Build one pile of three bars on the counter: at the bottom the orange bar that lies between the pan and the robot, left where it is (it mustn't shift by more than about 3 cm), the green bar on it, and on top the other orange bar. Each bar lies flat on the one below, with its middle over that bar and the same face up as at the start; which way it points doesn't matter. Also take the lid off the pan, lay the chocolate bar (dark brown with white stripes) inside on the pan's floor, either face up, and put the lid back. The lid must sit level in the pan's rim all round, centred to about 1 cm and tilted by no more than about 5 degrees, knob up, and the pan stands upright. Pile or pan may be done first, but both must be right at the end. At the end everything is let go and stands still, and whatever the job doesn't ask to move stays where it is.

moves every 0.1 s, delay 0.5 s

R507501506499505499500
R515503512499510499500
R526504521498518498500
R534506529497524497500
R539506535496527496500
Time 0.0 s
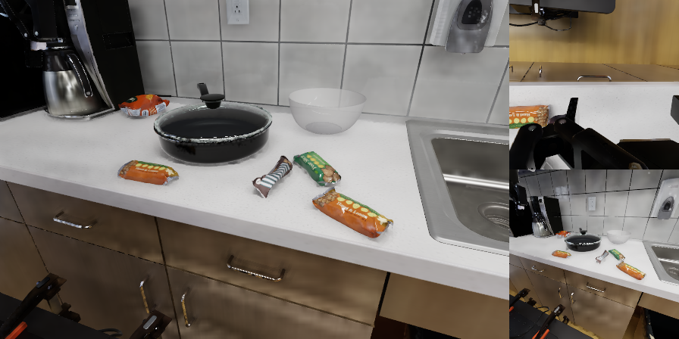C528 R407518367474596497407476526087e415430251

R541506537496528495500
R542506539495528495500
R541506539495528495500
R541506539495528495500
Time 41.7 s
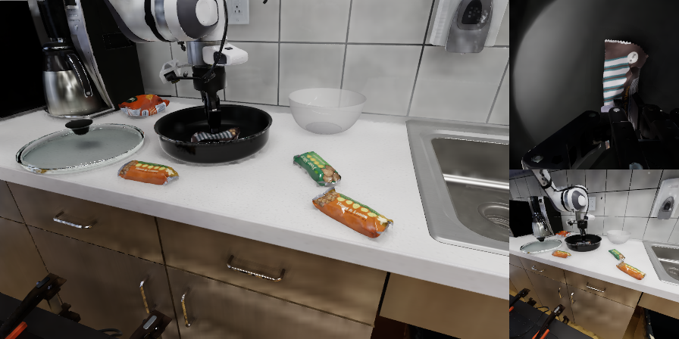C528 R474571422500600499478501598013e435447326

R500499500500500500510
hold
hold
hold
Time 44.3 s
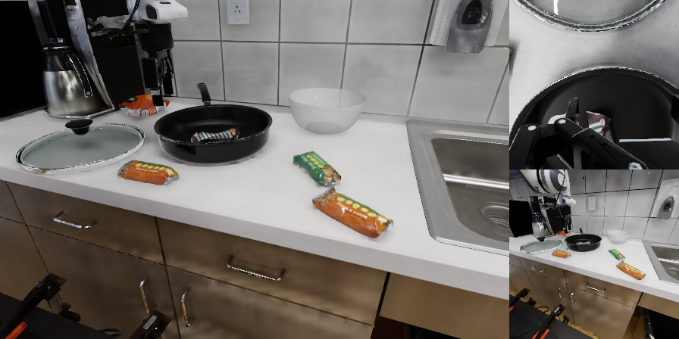C528 R445550424498600503501497600088e425437314

R469496485496510496500
R468497485496512496500
R463497485497513496500
R472498486497510496500
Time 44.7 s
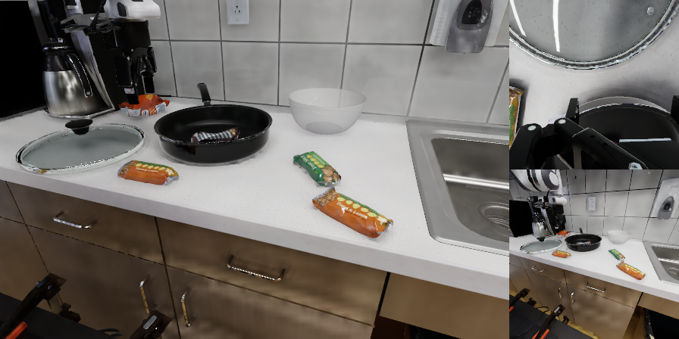C528 R432548424497600503510498599088e422436312

R470499486497510496500
R469500487497511496500
R467501487497512496500
R475501488497510496500
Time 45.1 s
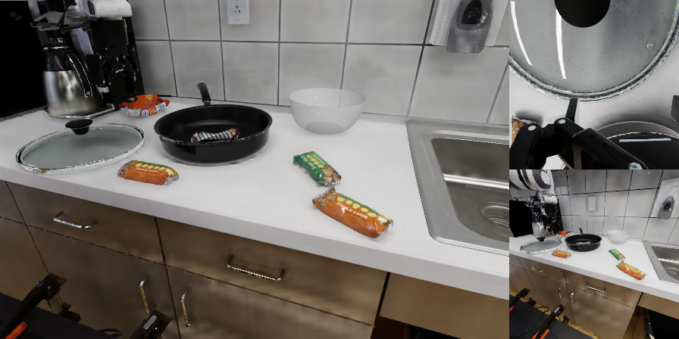C528 R420548423497600502519499598088e419435311

R479504489498509495500
R485506490498508495500
R487507491498508495500
R488507493498507496500
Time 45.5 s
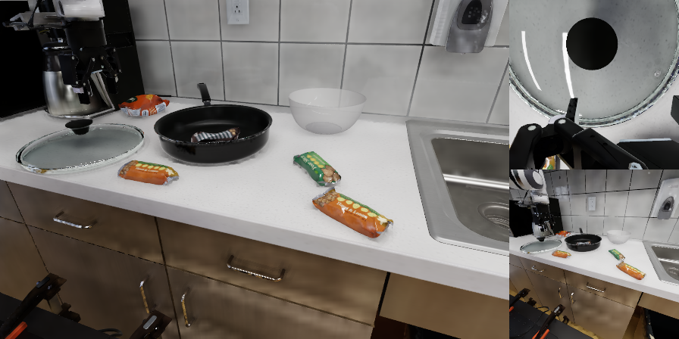C528 R409548421496600502528499596088e417435310

R491507494499507496500
R495509496499506496500
R497511497499505496500
R499513498499505496500
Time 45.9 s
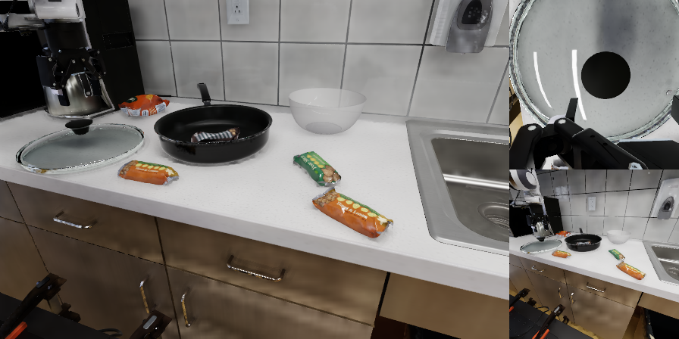C528 R400549420497600501534500594088e415435310

R499514499500505496500
R499514499500505496500
R500511499500504496500
R501508499500503496500
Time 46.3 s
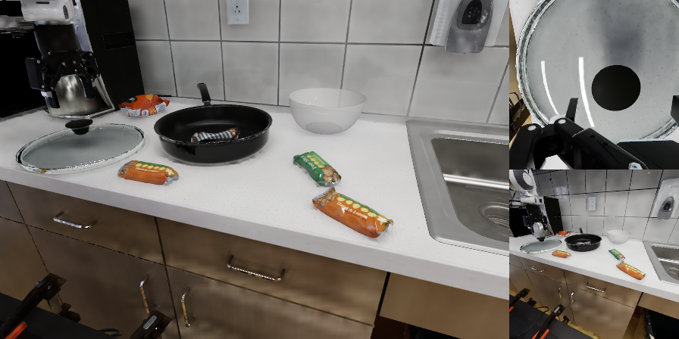C528 R396550419497600500538501592088e414435310

R502505500500503496500
R502504500501502496500
R502504500501502496500
R502504499500502497500
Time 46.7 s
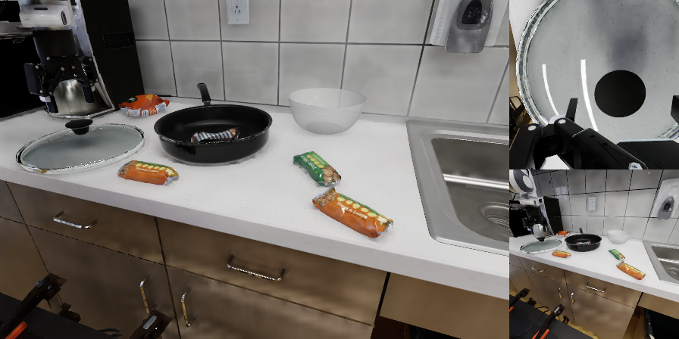C528 R395552418497600499541502591088e413436311

R502503499
R502502500
R502500500
hold
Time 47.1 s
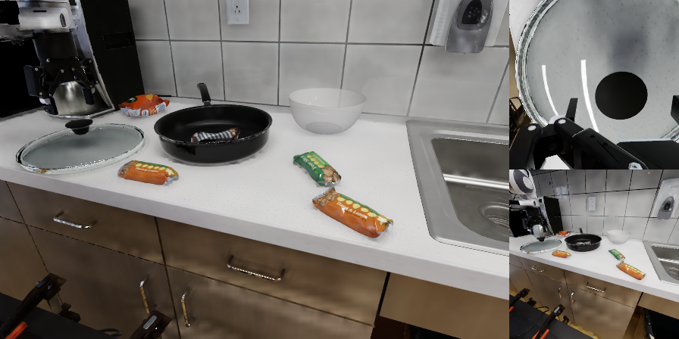C528 R395553418498600499542501591088e413436312

hold
hold
R500508501
R500517501
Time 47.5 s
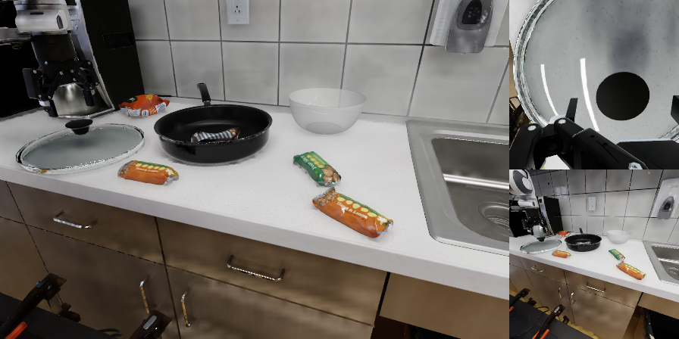C528 R395554418500600499543501590088e413436312

R500523501
R500526500
R500521500
R500515500
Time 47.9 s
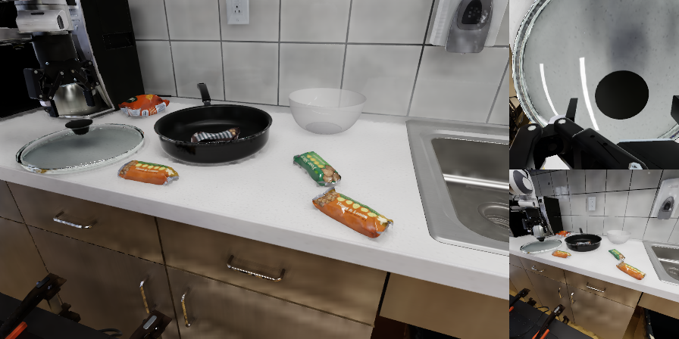C528 R395554418500600499543501590088e413436312

R500508500
R500504500
R500501499501499500460
R500500499501499500460
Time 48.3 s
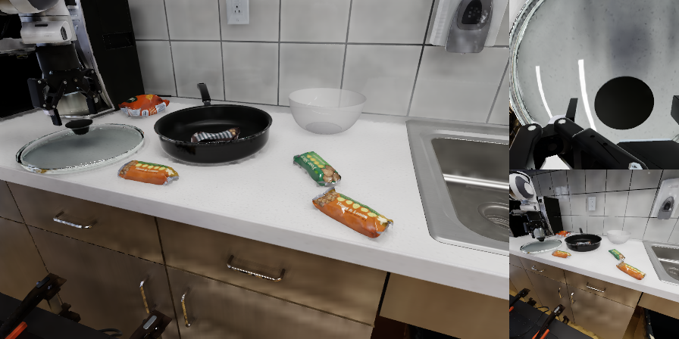C528 R395560418500600499543501590088e412438314

R500500499500499500460
R500500498500500500460
R501500499500500500460
R501500499500500500460
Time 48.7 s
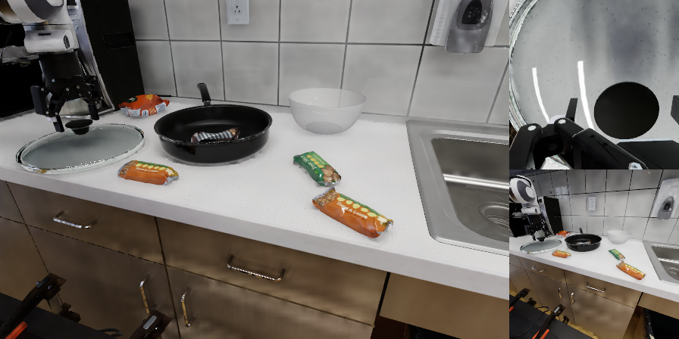C528 R395563418500600499543501590086e412439316

R501500499500500500460
R501500499500500500460
hold
hold
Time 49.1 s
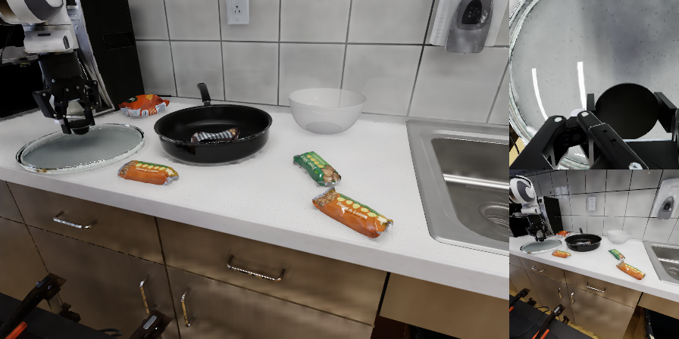C528 R395563418500600500543500590059e412439316

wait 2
R501494499
R501489499
R500478499
R499466499
R498458499
R498453499
R498459499
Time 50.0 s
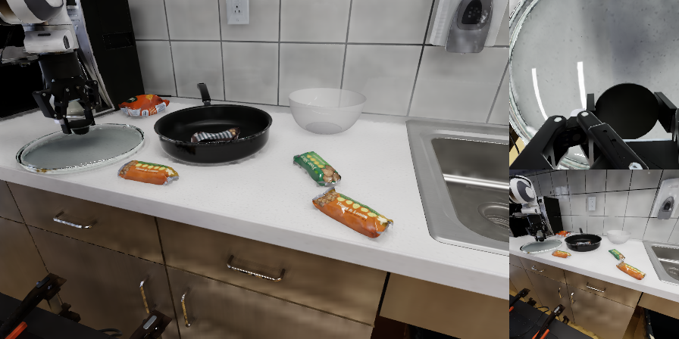C528 R395563418500600500543500590059e412439316

R498468500
R498477501
R498483501
R497485501
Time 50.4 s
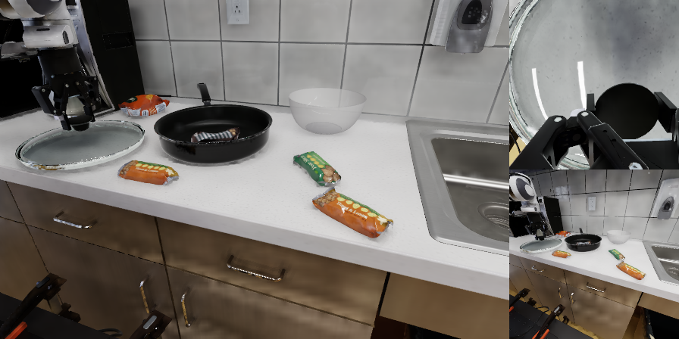C528 R396559418500600500543500590059e412438314

R497485502
R498488502
R499492502
R500498501
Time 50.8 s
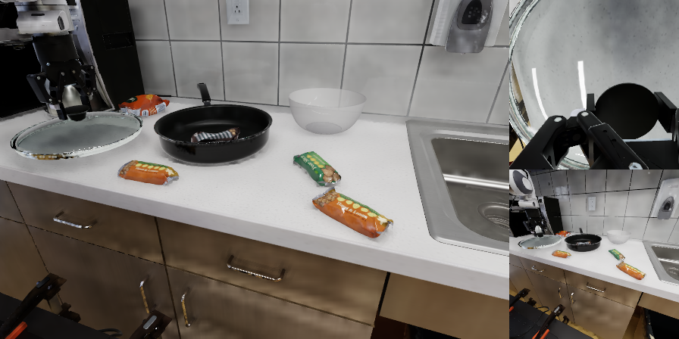C528 R396554418500600501543499590059e413436311

hold
R500503500
R500503500
R501494500
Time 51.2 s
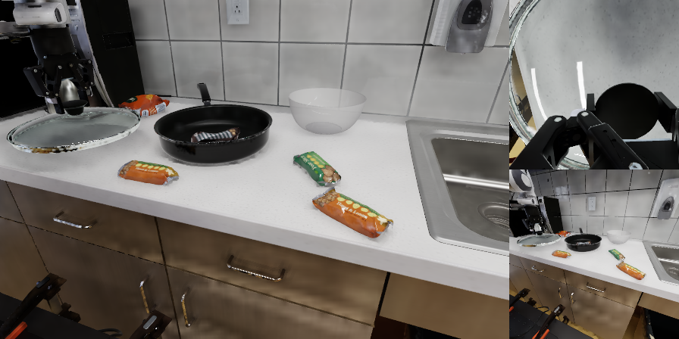C528 R395551418500600500543500590059e413436310

R503486500
R513472501
R524460502500500501490
R535460502
R543465502
R546472501500499502490
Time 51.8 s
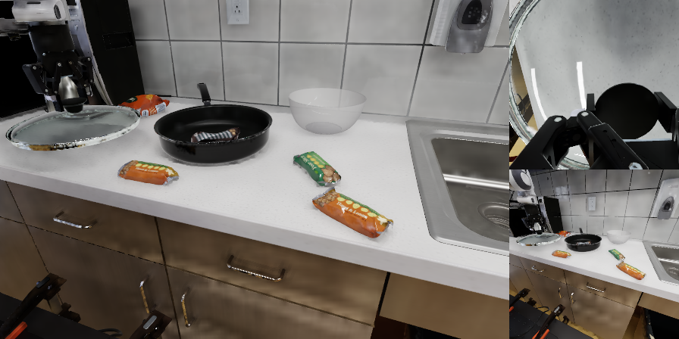C528 R395549418501600500543500590059e413435310

R531484500
R530489501499498502490
R531492501499498503490
R538492502499498503490
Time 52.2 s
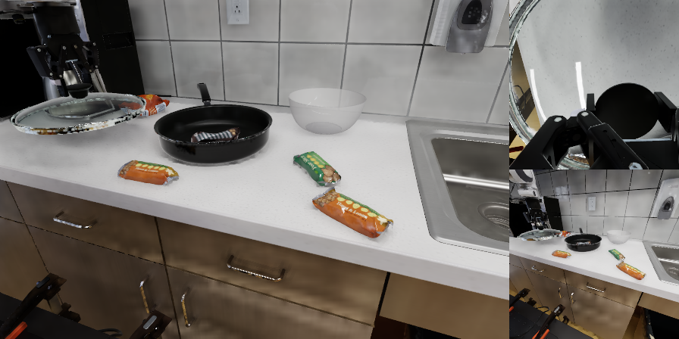C528 R402540419501600499544500590059e415434307

R529493503500498503490
R531494504500498503490
R532495504500498504490
R538496505500498504490
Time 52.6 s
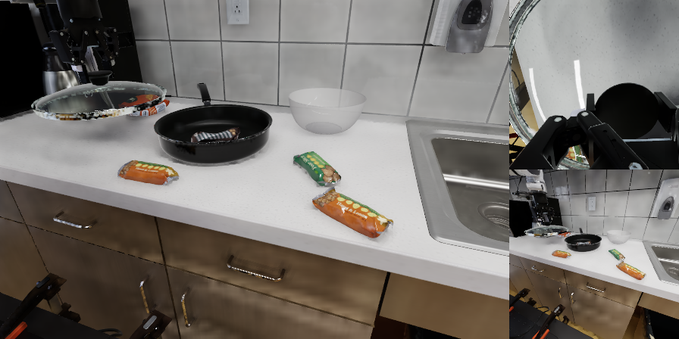C528 R414535419501600499545501590059e417433305

R528497505500499504490
R530499506500499504490
R531501508500499505490
R536503509500499505490
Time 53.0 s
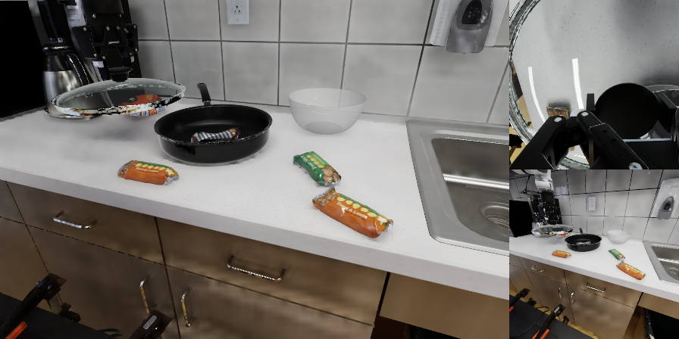C528 R426533419501600498544501590059e420433305

R527503509500499505490
R530504510500499505490
R532505510500498505490
R537506511500498505490
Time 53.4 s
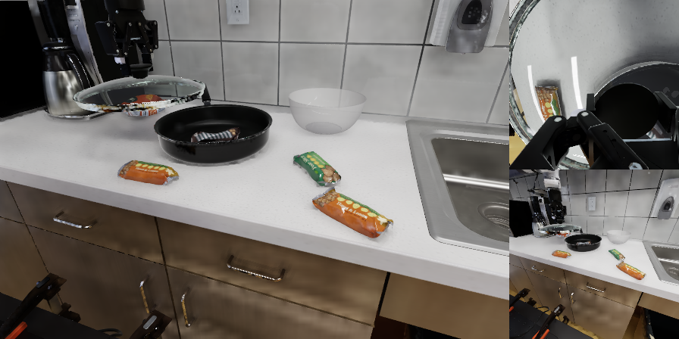C528 R437531418502600498544502590059e422433305

R528505510500499504490
R530508510500499504490
R531511511500499505490
R533512511501499505490
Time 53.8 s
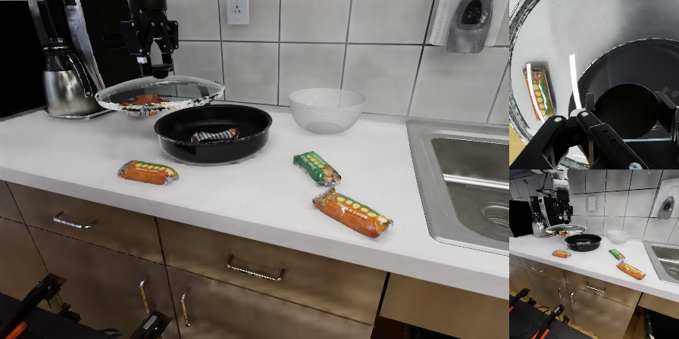C528 R448532419501600497544503590059e424434307

R526511510501499505490
R521513510501499504490
R515515510501498504490
R512515511501498504490
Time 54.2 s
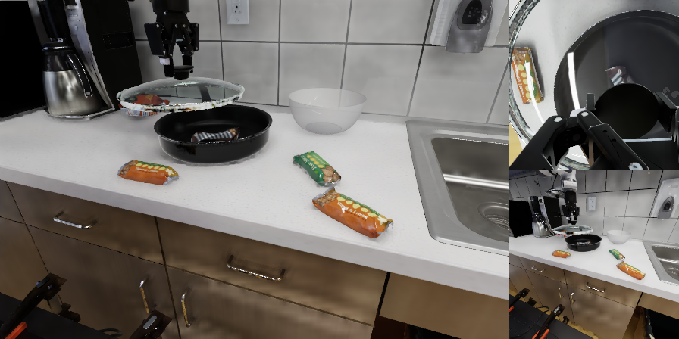C528 R459533419500600496544504590059e426436310

R511515511502499504490
R511513511502499504490
R508512510503499504490
R506512511503499503490
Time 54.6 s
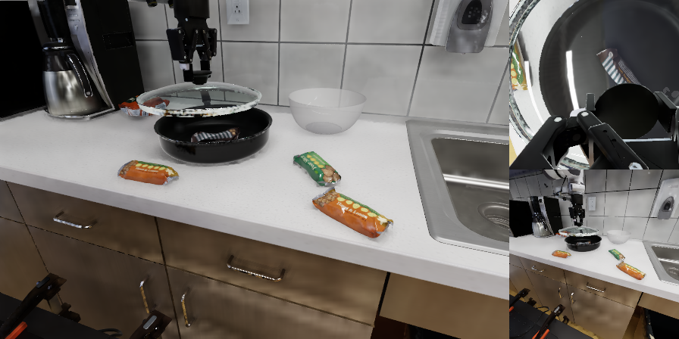C528 R468536419499600495544505590059e429438314

R503512511503499503490
R503513512504499503490
R503513512504499503490
R503511512504499503490
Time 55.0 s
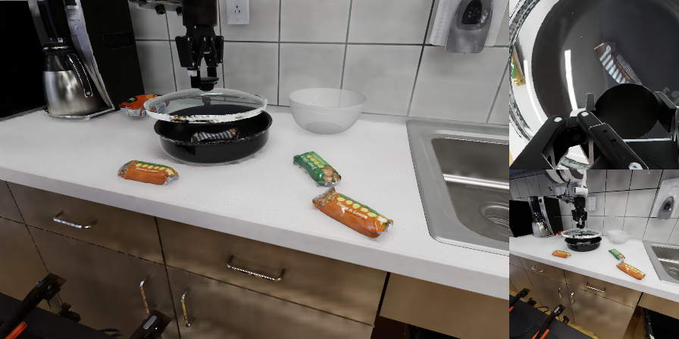C528 R472539420499600493544506590059e430439316

R503508511504500503490
R502506511504500502490
R502504512505500502490
R502504512505499502490
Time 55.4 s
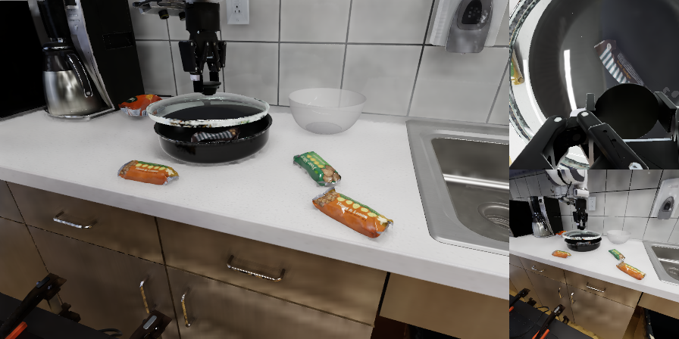C528 R473542419498600493543508590059e430440318

R502504511504499502490
R502504508503500502490
R502504505
R501502504
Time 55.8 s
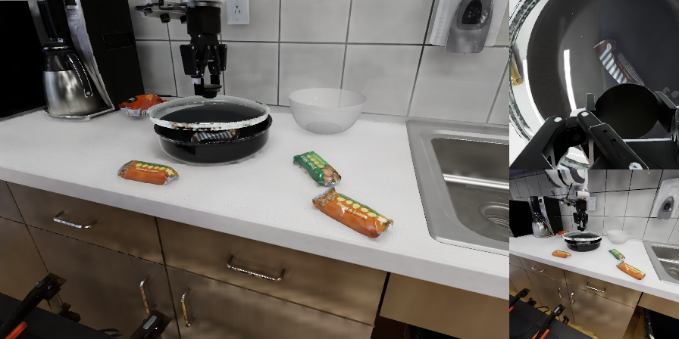C528 R473543419498600492543508590059e431441318

R500500502
hold
R498499500
hold
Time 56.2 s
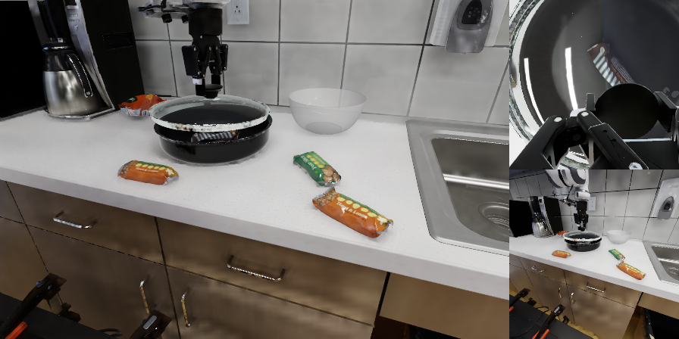C528 R473544422497600495543506590059e431441319

hold
hold
hold
hold
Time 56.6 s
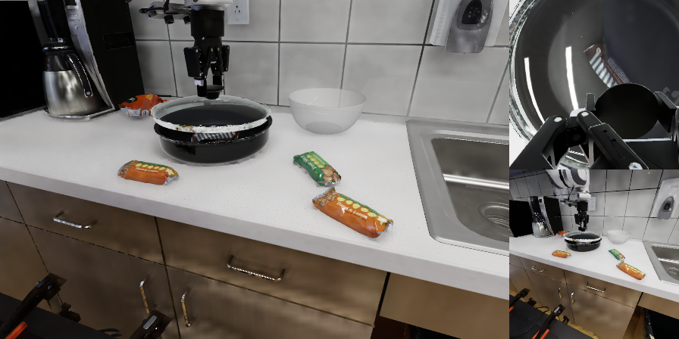C528 R474544422496600496543505590059e431442319

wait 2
R501503499
R501507500
R503508501
R504509502
R505508503
R506507505
R506505505
R505504505502499499490
R504504505503499498490
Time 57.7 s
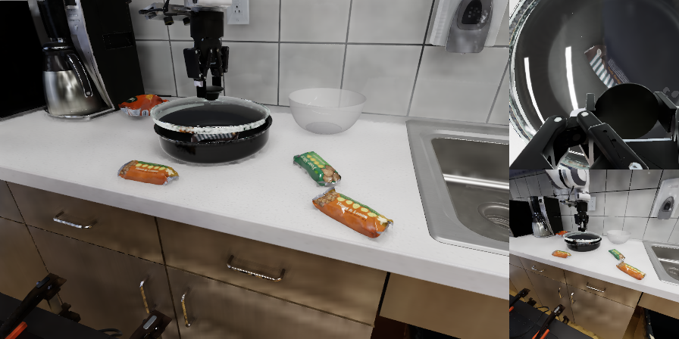C528 R473545422496600496543506590059e431442320

R503505504503499497490
R501506501503499496490
R500507499503499496490
R499507498503499496490
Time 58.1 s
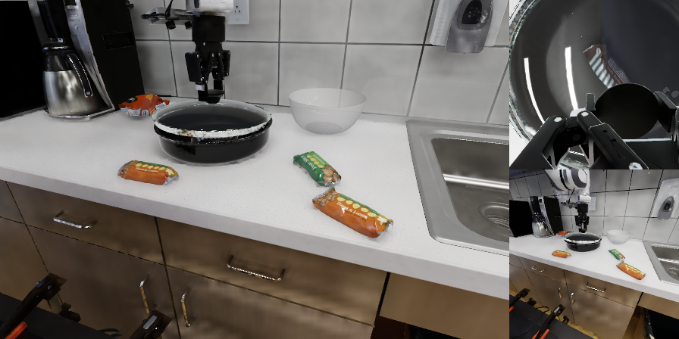C528 R474547423496600495544506590059e432442321

R499506497502499496490
R499504496501500496490
R499504495501500497490
R499504495501500497490
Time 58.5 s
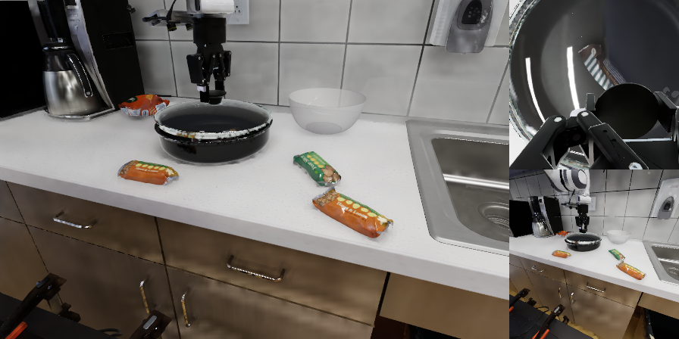C528 R475548424497600498543503590059e432443321

R499503495500500497490
R500503495
R500503495
R500503495
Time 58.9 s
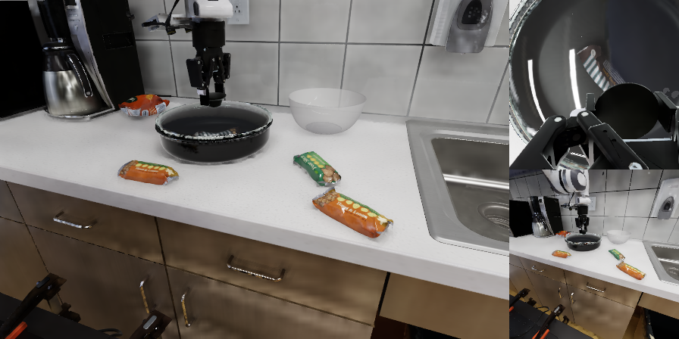C528 R474550424498600500543501590059e431442321

R500502495
R500502495
R501502495
R501502496
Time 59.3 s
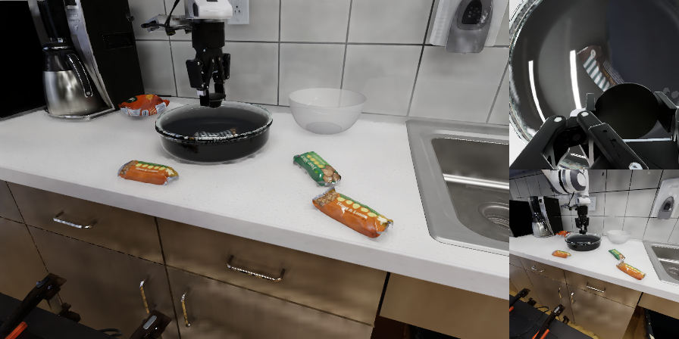C528 R474550424498600500543500590059e431442320

R501502497
R501503498
R501503498
R501503498
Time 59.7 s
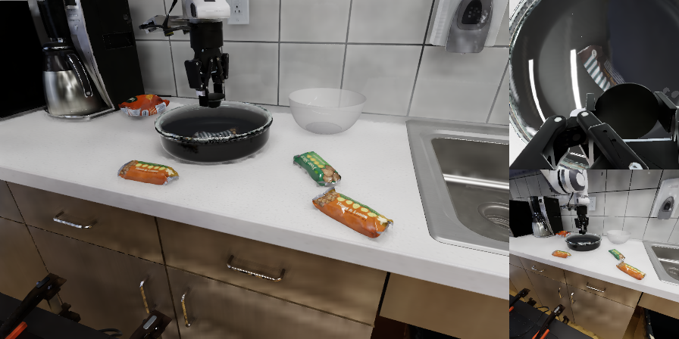C528 R474550424500600500543500590059e431442320

R501503498
R501503498499500500516
R501503498499500500516
R501503498499500500516
R500501500500500500509
R499498504
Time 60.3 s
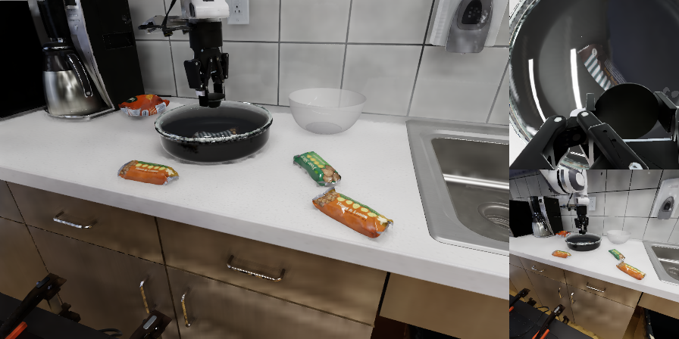C528 R474550424501600501543499590059e430441319

R499497505
R499497505
R499497504
R499498503
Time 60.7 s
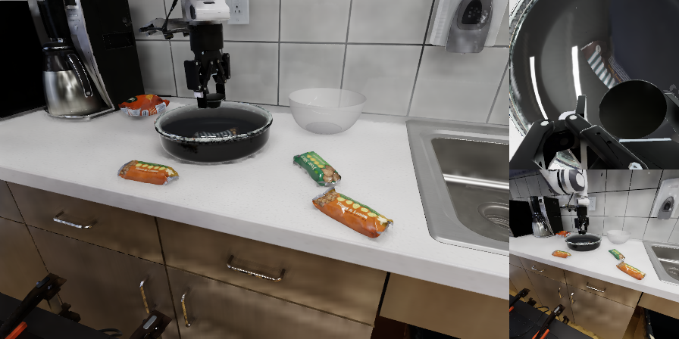C528 R475551422501600499543500590075e431441319

R500498503
R500499502
R500490502
R500481501
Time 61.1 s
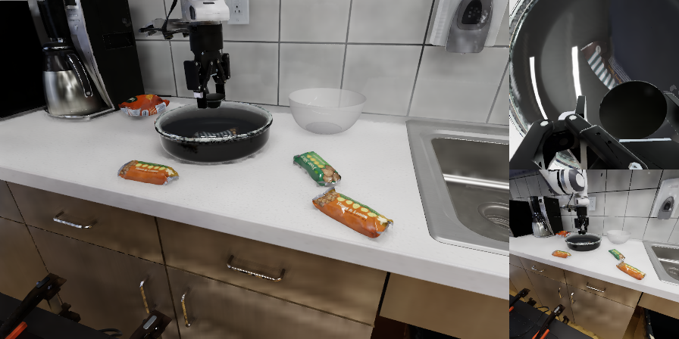C528 R474551422501600500543500590075e430441319

R506469495500503501500
R512460487499506501500
R523466476498510502500
R531475469497513502500
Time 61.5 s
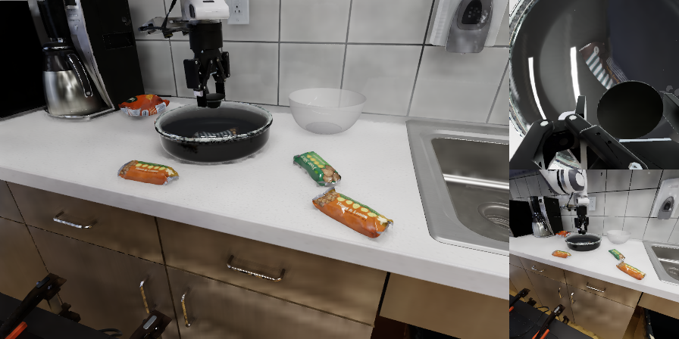C528 R474550423502600500543499590075e430441319

R534486466497514502500
R535499465497515502513
R533507464497516502513
R532512463497516502510
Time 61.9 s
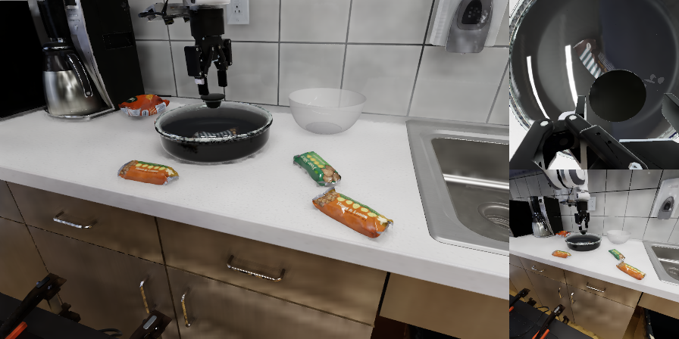C528 R477542424502600503546497589075e431440317

R523510470498513502500
R523511472499513502500
R525513472500514502500
R529516471500516502500
